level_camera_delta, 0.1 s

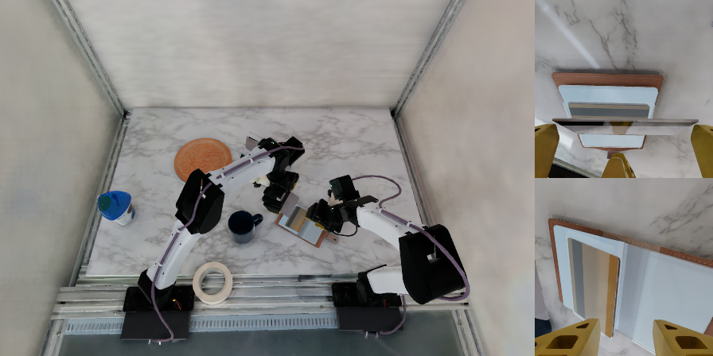R 173 926 395, -45 87 20, 80 50 -34, 33. L 78 900 458, 23 97 -12, 48 0 88, 84. Camera 970, 2 86 51, 100 -2 0

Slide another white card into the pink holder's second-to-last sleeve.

R496504496501498502491 L498502505501501501494
